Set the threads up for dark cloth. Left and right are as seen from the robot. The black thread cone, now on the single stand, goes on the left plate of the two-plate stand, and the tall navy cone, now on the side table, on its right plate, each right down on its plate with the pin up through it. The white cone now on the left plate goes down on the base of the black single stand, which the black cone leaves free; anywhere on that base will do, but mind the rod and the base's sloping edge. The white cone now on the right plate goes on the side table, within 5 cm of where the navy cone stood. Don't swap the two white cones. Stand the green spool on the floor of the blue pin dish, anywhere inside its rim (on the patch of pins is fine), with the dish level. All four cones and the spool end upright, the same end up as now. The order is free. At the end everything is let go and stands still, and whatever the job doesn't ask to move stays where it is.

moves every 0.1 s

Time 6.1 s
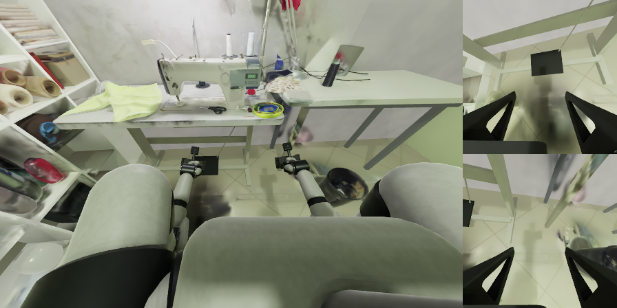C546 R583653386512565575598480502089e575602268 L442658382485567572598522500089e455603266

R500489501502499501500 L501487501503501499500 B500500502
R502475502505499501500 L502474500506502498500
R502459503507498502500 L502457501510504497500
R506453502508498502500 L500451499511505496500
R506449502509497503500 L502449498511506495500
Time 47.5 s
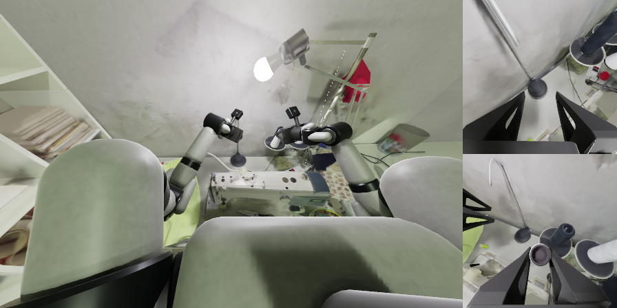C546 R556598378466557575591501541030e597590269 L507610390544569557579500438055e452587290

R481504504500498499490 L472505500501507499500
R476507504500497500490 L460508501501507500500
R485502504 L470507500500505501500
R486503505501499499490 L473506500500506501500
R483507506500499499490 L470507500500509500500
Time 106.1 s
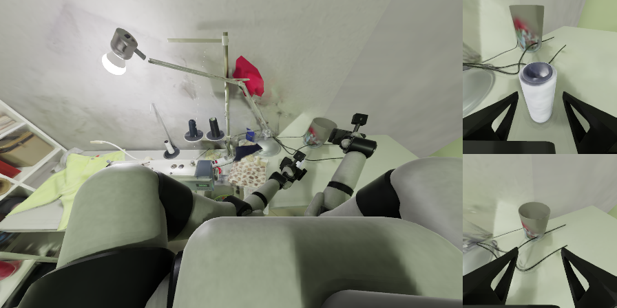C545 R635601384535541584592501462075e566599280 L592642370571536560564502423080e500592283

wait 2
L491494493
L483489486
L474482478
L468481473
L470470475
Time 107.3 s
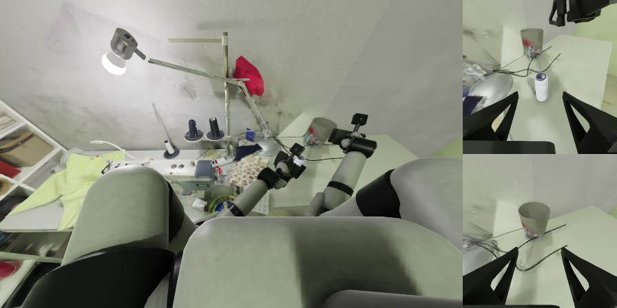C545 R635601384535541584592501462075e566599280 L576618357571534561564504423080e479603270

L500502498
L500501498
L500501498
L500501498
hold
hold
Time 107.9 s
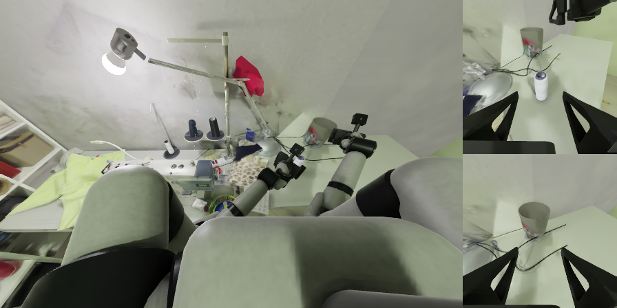C545 R635601384535541584592501462075e566599280 L576619356571535561564503423080e479603270

hold
hold
hold
hold
hold
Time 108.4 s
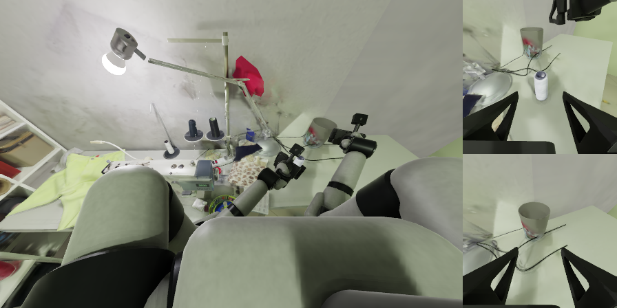C545 R635601384535541584592501462075e566599280 L576619356571535561564503423080e478603270

hold
hold
hold
hold
hold
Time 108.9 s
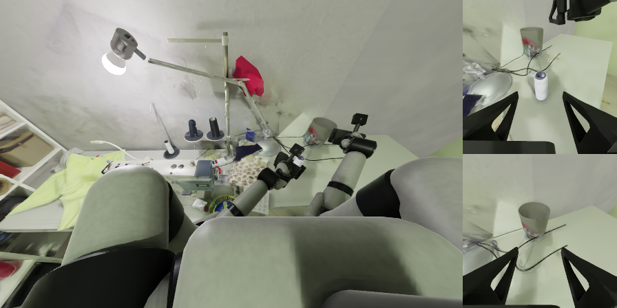C545 R635601384535541584592501462075e566599280 L576619356571535561564503423080e478603270

done
